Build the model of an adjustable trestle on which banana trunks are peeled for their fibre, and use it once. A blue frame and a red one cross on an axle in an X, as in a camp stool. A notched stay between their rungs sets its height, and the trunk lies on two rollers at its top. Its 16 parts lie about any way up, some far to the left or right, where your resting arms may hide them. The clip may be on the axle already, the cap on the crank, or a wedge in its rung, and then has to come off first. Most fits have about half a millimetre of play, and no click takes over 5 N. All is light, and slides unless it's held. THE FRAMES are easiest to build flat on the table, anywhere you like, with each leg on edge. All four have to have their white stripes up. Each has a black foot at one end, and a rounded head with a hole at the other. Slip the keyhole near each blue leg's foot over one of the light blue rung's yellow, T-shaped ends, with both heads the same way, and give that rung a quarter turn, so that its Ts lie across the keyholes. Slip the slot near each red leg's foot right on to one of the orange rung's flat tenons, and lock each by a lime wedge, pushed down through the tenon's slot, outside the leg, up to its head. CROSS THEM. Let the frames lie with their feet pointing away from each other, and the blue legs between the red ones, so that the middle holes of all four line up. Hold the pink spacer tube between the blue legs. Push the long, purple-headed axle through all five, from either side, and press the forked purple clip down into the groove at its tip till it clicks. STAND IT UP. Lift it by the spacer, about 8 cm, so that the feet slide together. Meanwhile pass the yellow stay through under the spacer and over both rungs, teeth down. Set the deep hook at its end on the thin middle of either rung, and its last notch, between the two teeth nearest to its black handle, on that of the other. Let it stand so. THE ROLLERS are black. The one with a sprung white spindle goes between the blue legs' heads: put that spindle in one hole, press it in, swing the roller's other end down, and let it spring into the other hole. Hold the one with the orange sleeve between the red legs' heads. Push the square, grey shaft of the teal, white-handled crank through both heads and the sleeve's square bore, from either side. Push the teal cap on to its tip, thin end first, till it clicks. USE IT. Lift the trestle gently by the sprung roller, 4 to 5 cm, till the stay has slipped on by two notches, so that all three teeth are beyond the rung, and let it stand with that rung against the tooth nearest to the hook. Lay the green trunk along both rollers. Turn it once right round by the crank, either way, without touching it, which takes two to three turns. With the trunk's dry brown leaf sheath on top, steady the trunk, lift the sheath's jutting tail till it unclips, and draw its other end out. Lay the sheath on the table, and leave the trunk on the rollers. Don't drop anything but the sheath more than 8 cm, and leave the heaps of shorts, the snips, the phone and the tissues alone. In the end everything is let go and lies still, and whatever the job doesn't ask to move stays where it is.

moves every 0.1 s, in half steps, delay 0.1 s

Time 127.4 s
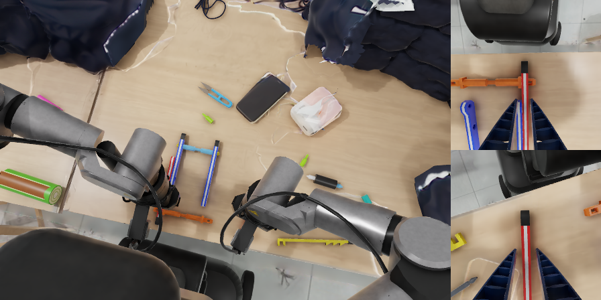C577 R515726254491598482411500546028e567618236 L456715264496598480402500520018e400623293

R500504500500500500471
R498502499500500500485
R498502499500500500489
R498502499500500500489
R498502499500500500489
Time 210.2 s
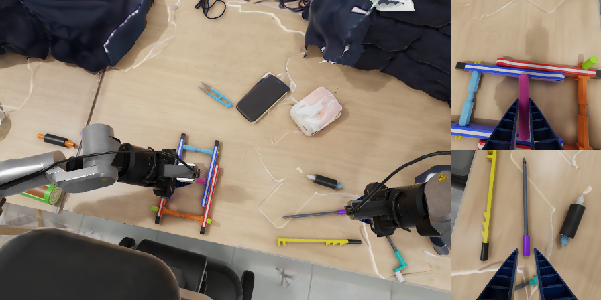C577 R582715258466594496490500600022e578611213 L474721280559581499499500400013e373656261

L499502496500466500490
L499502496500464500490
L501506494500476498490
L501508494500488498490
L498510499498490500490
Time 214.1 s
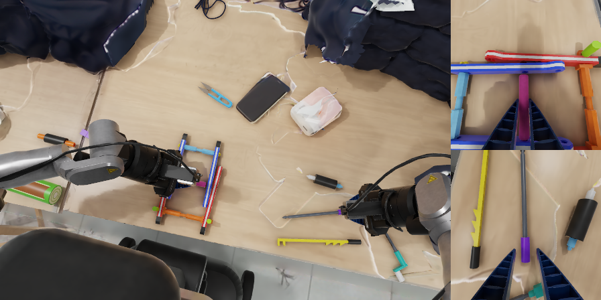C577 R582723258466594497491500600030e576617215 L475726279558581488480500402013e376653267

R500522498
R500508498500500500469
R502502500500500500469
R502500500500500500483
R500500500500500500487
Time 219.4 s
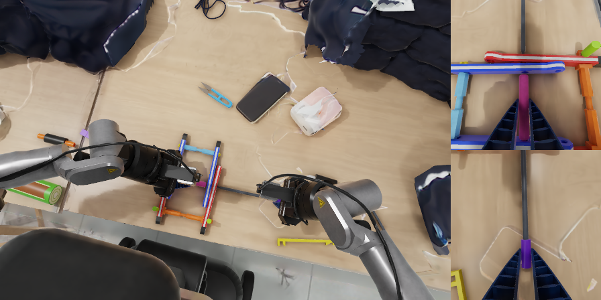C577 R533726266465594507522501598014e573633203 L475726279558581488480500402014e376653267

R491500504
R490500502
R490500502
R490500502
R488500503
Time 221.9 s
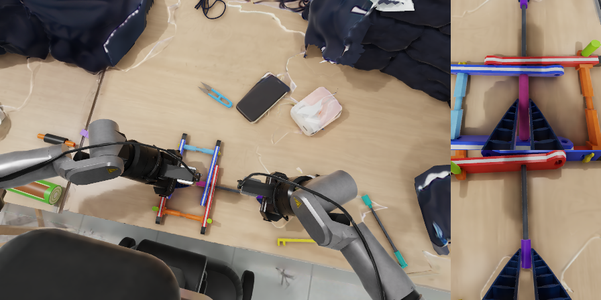C577 R522726269465594507521501598013e571638207 L474726279558581488480500402014e375653267

R488500503
R488500503
R488500503
R486498503
R484498504
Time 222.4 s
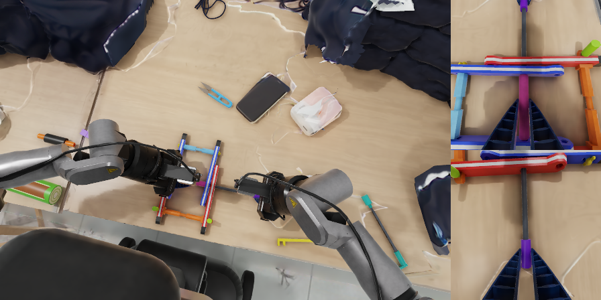C577 R520726269466594507522501598013e570639208 L474726279558581488480500402014e375653267

R485498506
R489500505
R489500505
R486498503
R484498504
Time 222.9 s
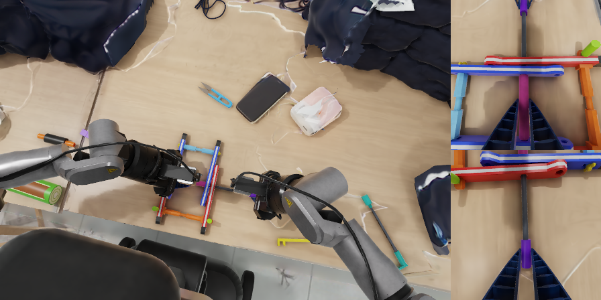C577 R519726270466594507522501598013e569639209 L474726279558581488480500402014e375653267

R484498504
R486498503
R488498503
R488498503
R488498503
R490498502
R490498502
R490498502
R490498502 L500500498500500500514
R490498502 L500500498500500500509
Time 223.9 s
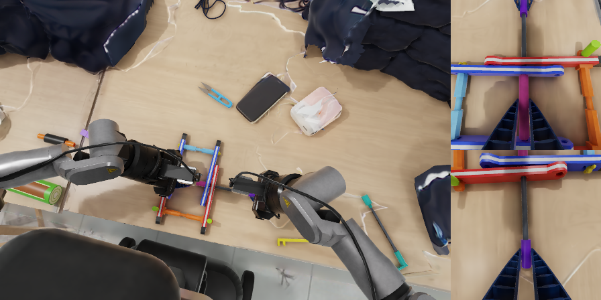C577 R518726270466594507522501598013e569640209 L474726279558581488480500402015e375653267

R492498502 L500500498500500500506
hold
hold
hold
L484468504500500500494
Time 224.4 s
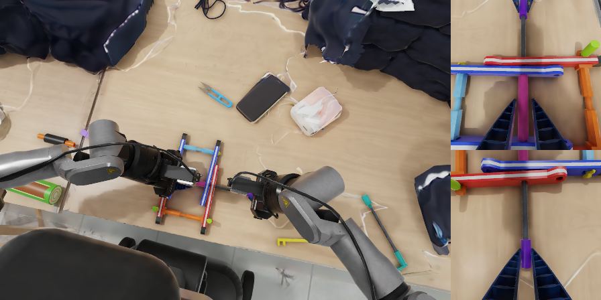C577 R516726270465594507521501598014e569640209 L475726279558581488480500402022e374652267

L469434507500500500494
L464454514
L471486515
L469502509
L471500509
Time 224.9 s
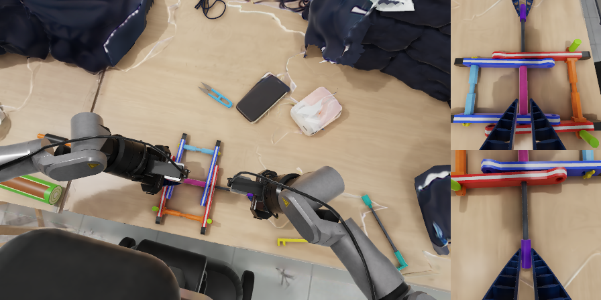C577 R516726270465593507521501598013e569640209 L468718280558581487479499402017e369648268

L472500511
L472500511
L472502511
L481502506
L485508508
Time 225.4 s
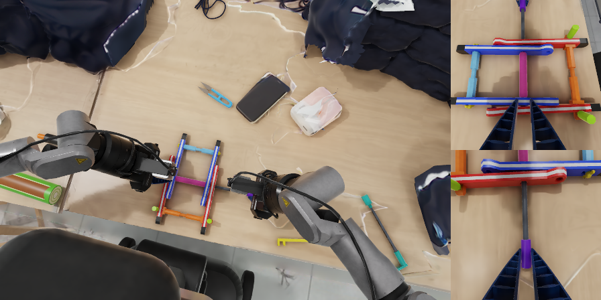C577 R516726270465593507521501598013e569640209 L461719282558581487479499402017e364645266

L487512507
L485514508
L485512506
L485512506
L487512505
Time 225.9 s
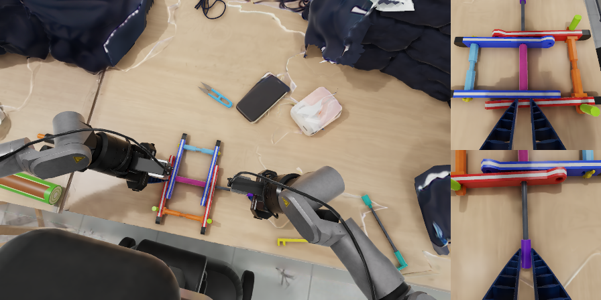C577 R516726270465593507521501598013e569640209 L458721282558581487479500402017e363645265

L489510507502500501500
L489510505
L491510504
L491510504
L491508504
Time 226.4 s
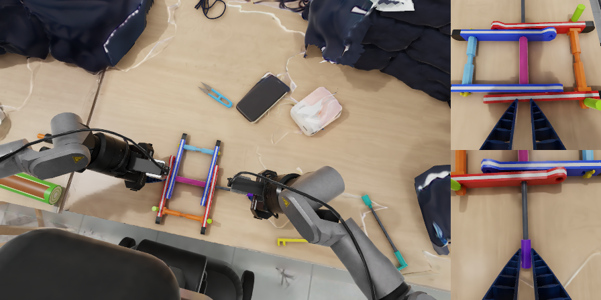C577 R516726270465593507521501598013e569640209 L456723283558581488479501402017e362645264

L490508502
L491508504
L493506504
L497506503
L502508501
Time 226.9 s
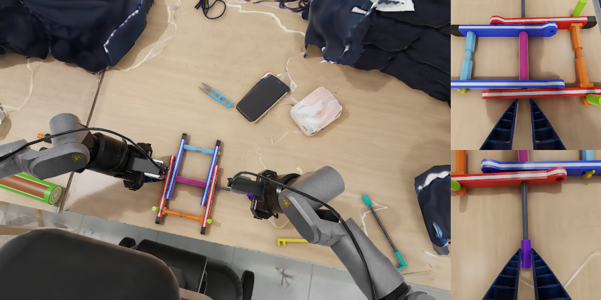C577 R516726270465593507521501598013e569640209 L455725283557581488479500402017e362645264

L504508501
L512506497
L512504499
L510502500
L507500503
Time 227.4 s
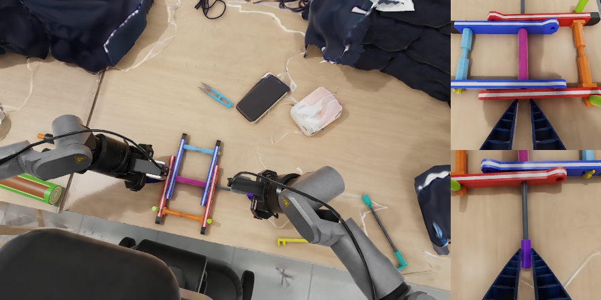C577 R516726270465593507521501598013e569640209 L456727283557581488479500402017e362646263

L506498501
L506498501
L506498501
L504498501
hold
hold
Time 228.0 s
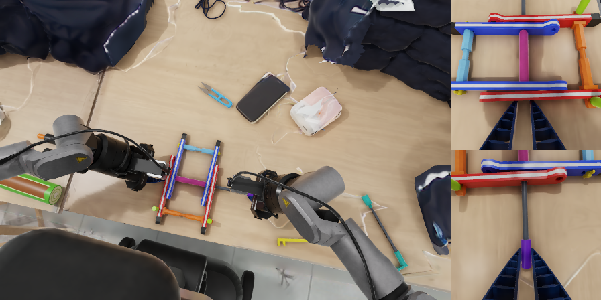C577 R516726270465594507521501598013e569640209 L456726283557581488479500402017e363646264

R496498501
R492498502500498502490
R488498503
R486500501
R490500500
R488500501
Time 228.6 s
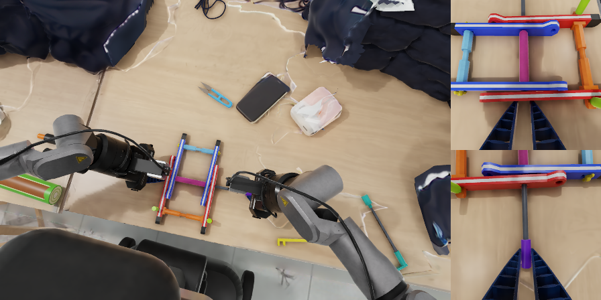C577 R515725271465593507521500598014e568640210 L456726283557581488479500402017e363646264

R486500501
R486498501
R486498501
R488500501
R487500499
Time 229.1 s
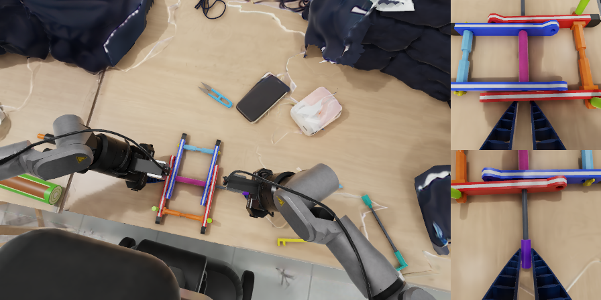C577 R513725271465593507521500598014e568641211 L456726283557581488479500402017e363646264

R487500499
R485500499
R486500501
R490500500
R490500500
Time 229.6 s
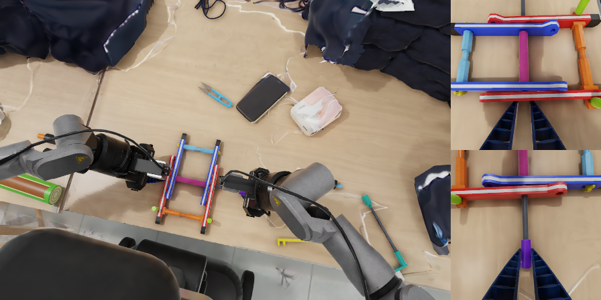C577 R511725271465593507521500598014e567642212 L456726283557581488479500402017e363646264

R487500499
R485498499
R485498499
R488500501
R488500501
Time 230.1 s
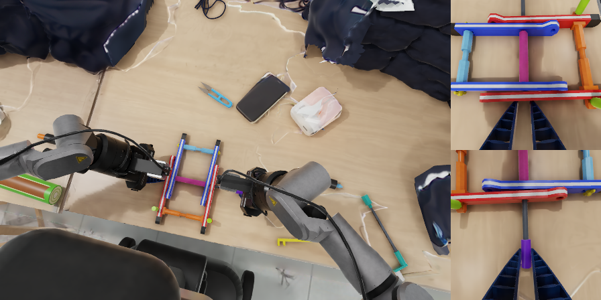C577 R510725272465593507521500598014e567643212 L456726283557581488479500402017e363646264

R488500501
R486500501
R486500501
R488500501
R487498499
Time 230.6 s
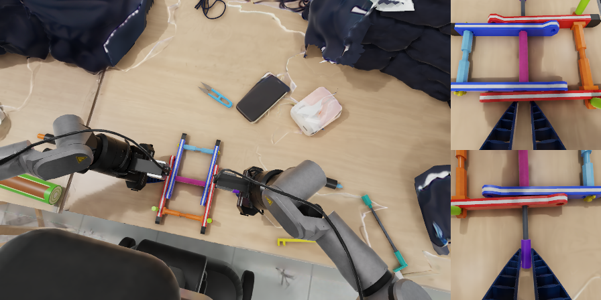C577 R507725272465593507521500598014e566644213 L456726283557581488479500402017e363646264

R487498499
R486500501
R486500501
R490500500
R490500500
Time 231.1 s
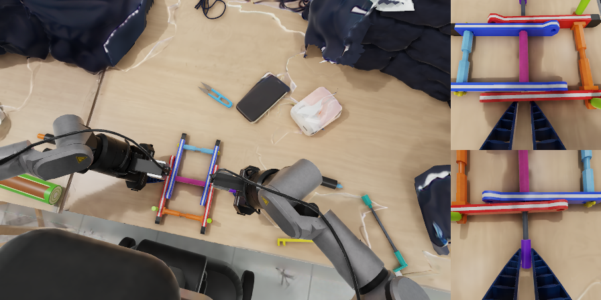C577 R506725273465593507520500598014e565645214 L456726283557581488479500402017e363646264

R488500501
R486500501
R486500501
R490500500
R489498498
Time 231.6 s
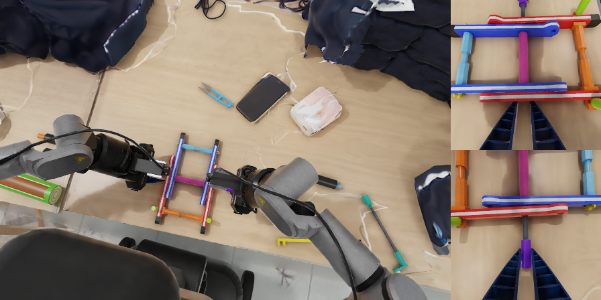C577 R504725273465593507521500598013e564645215 L456726283557581488479500402017e363646264

R487500499
R484500502
R484500502
R490500500
R490500500
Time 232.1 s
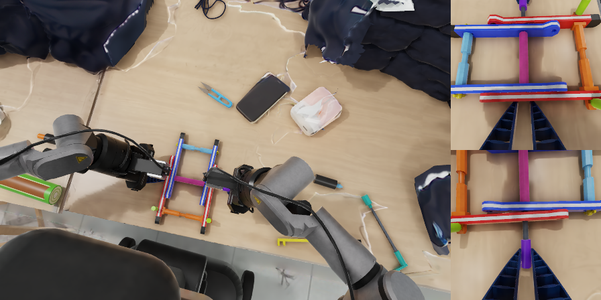C577 R502725273465593507520500598014e563646216 L456726283557581488479500402017e363646264

R488500501
R486500501
R485500499
R489500498
R490498500
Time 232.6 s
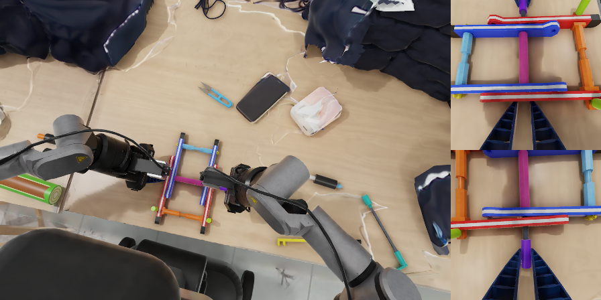C577 R500725274465593507521500598014e562647217 L456726283557581488479500402017e363646264

R488498501
R485500499
R485500499
R488500501
R488498501
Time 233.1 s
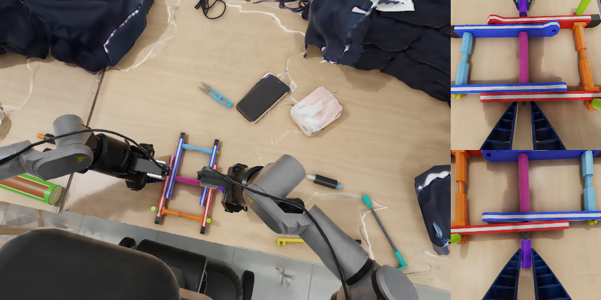C577 R498725274465593507521500598014e561648218 L456726283557581488479500402017e363646264

R488498501
R486500501
R486500501
R489500498
R490500500
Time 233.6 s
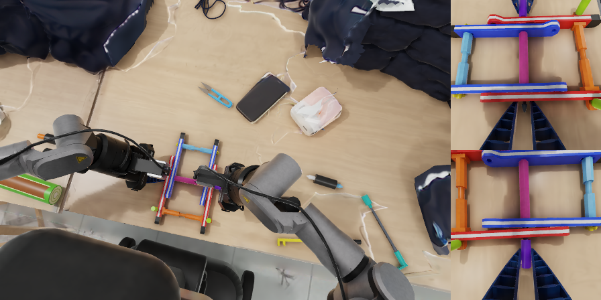C577 R496725275465593507521500598014e560648219 L456726283557581488479500402017e363646264

R488498501
R486498501e500496508
R486500501
R486500501
R486498501
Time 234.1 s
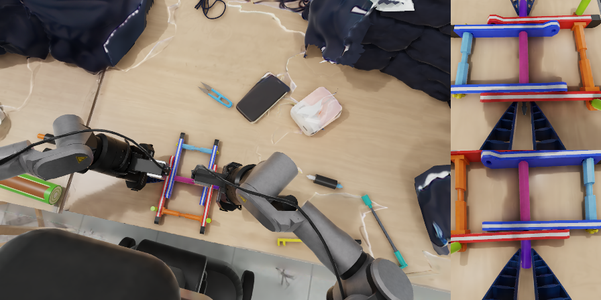C577 R495725275466594507521501598013e560648220 L456727283557581488479500402017e363646264

R487496499
R487496499
R488496501
R488496501
R487496499
R487496499
R488496501
R488496501 L498462500
R487496499 L492424502
R488498501 L493404506501502498527
R490498500 L487408507500500502527
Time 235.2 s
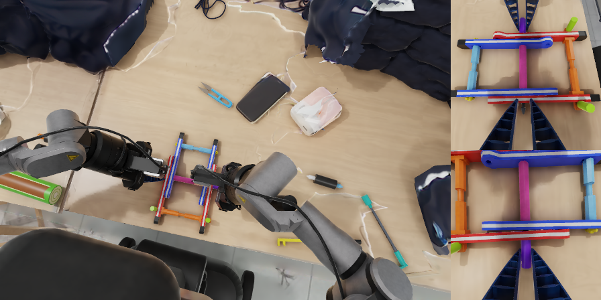C577 R494725275465593507521500598014e560648221 L456714283558580487479500402029e360642265

R496500499 L491446506500500502515
L493486506
L490504502
L490504502
L490504502
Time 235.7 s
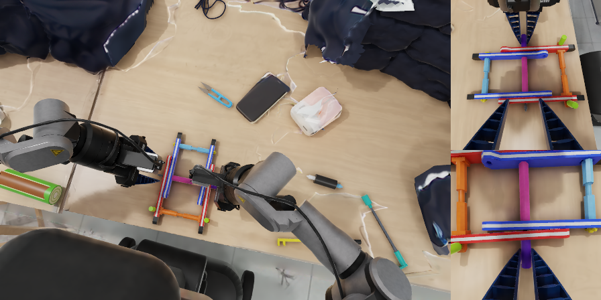C577 R494725275464593507520501598014e559648221 L456707283558580487478500402043e358637267

L490504502
L494502501
L496502501
hold
hold
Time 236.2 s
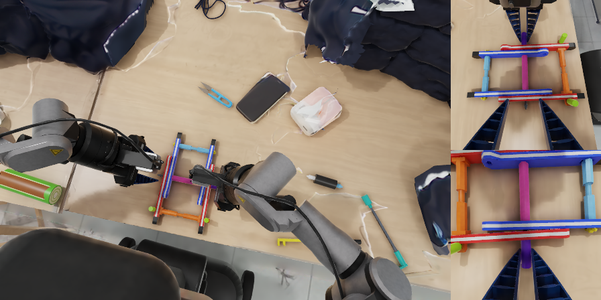C577 R494725275464593507520501598014e559648221 L455707284558581487479500402043e358636267

L496504499499498502500e500498500
L489510496489490505500e499496502
L480516494479482509500e499490506
L470522493470472513500e498486511
L461526493461462517500e498482511
L452530497456454521500e499478513
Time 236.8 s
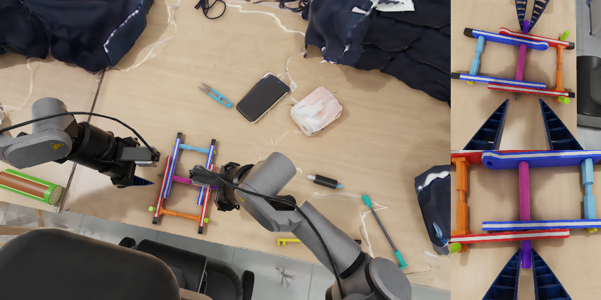C577 R494725275464593507520501598014e559648221 L450711281554582481497480402043e357634268

L445530501453446525500e499474515
L438528506449436528500e497470515
L436522515448430531500e497468513
L430518526450424532500e497468513
L430512535452418534500e496466511
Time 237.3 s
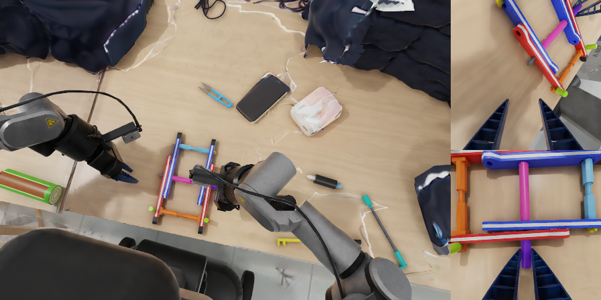C577 R494725275464593507520501598014e559648221 L432719282547583470563445445043e357626271

L426508544454414533500e496466509
L426504554458414530500e496466509
L427500564461414527500e497466507
L428494570467414524500e497468505
L428490572472418521500e494468501
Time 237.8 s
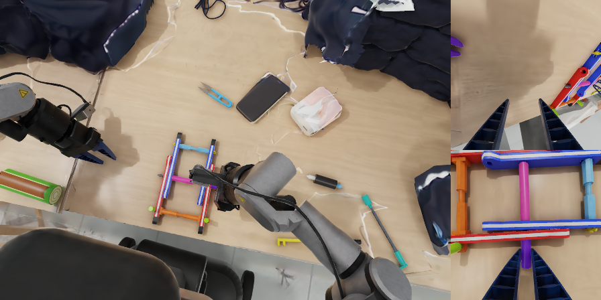C577 R494725275464593507520501598014e559648221 L414719296548584475586461533043e355618273

L428486572475424518500e496472501
L434484569481432515500e496476501
L442482561486440511500e496478499
L452484550490452509500e498482499
L464486539493466506500e500488500
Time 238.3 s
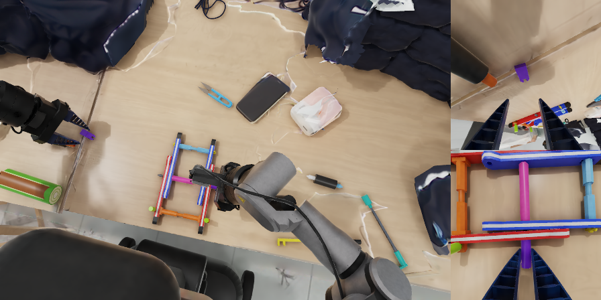C577 R494725275464593507520501598014e559648221 L399716310549587487557480580043e354612273

L481492525497480503500e500494500
L494496510500494500500e500498502
L501498504
L501498504
L503498503
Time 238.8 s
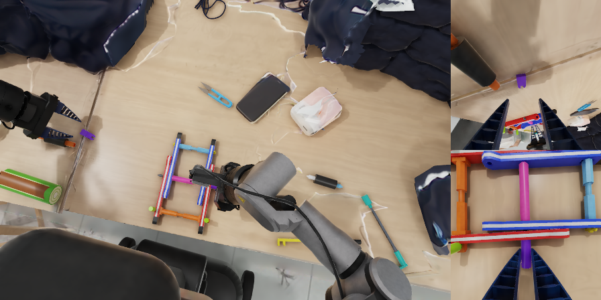C577 R494725275464593507520501598014e559648221 L395715314548587491547483587043e354611273

L503498503
L503498503
hold
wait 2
L502512500500500500490
L502524500500500500490
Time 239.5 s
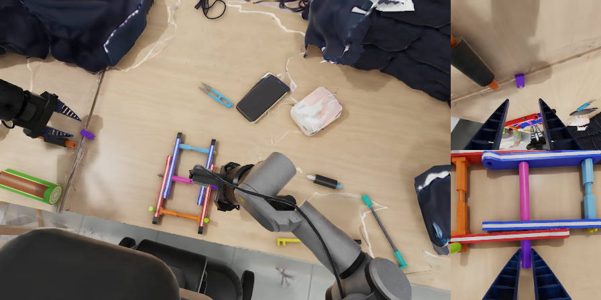C577 R494725275464593507520501598014e559648221 L395715315548587492547482587039e354612273

L505534495498500499494
L505534495
L505532495
L507532494
L507520496
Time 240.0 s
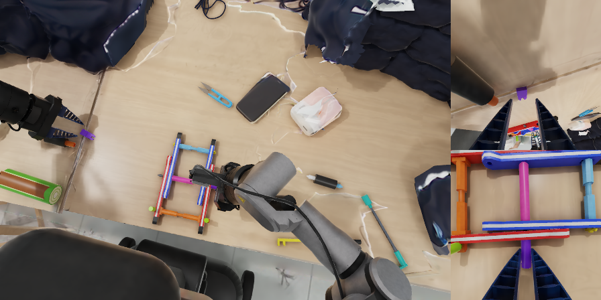C577 R494725275464593507520501598014e559648221 L394721315548587492546482587034e356616274

L505518497
L505522497
L507518494498500500482
L507510496498500500482
L505506497500502500475
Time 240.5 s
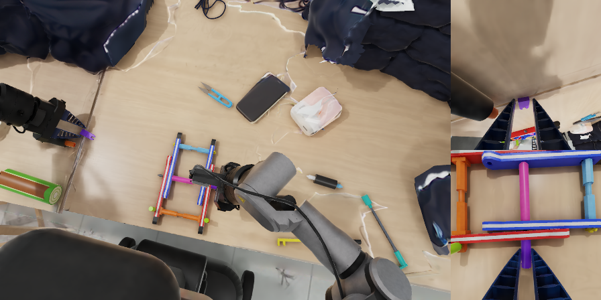C577 R494725275464593507520501598014e559648221 L395725315548587492546483587017e358620275

L505504497500502498483
L505504497500500498484
L505504497498500500484
L505504495498500500484
L505456495
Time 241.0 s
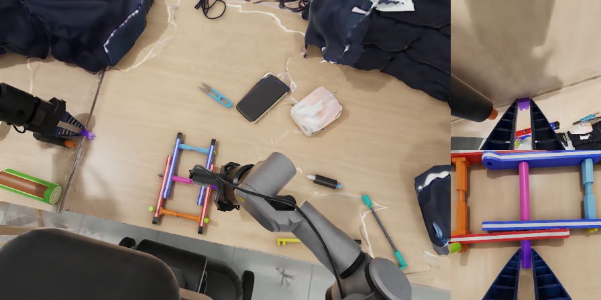C577 R494725275464593507520501598014e559648221 L395726315548587492546483587016e357618274

L505408495
L496430507
L497478503
L501500496
hold
